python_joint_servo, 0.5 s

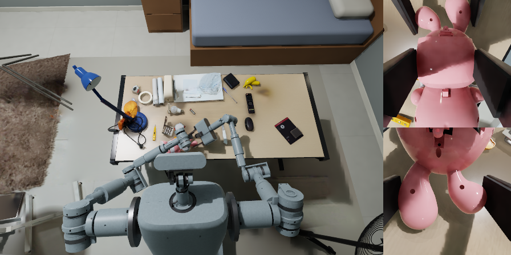R joints 163 -89 -100 -50 52 95 -107, 465 -55 24, -20 68 -70, 91 39 12, 82. L joints -148 -107 152 -87 -9 105 8, 439 -7 91, 13 -6 -99, -96 -26 -11, 57. Camera 23 -27 1402, 36 -2 -93, -5 -100 0
right.servo_j([2.842, -1.558, -1.745, -0.878, 0.900, 1.666, -1.872])
right.gripper.move(0.082)
left.servo_j([-2.575, -1.860, 2.660, -1.516, -0.149, 1.839, 0.147])
left.gripper.move(0.057)

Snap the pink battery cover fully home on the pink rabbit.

right.gripper.move(0.078)
left.servo_j([-2.581, -1.872, 2.657, -1.531, -0.149, 1.868, 0.143])
left.gripper.move(0.072)
